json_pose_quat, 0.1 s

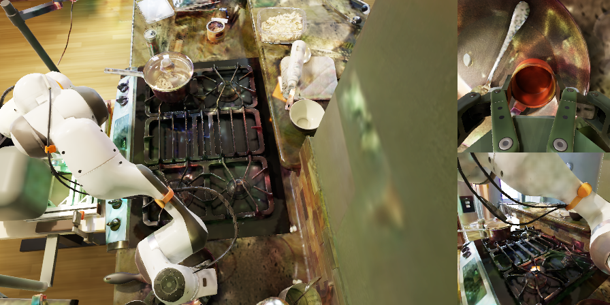R 451 -540 24, 5 8 -100, 71 -70 -2, 51. Camera 568 -634 1110, 2 45 -89, 100 -8 -1
{"arm": {"position": [0.451, -0.540, 0.024], "rotation": [0.026, -0.922, -0.385, -0.038], "gripper": 0.051}}

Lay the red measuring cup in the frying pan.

{"arm": {"position": [0.451, -0.539, 0.025], "rotation": [0.026, -0.924, -0.381, -0.038], "gripper": 0.064}}
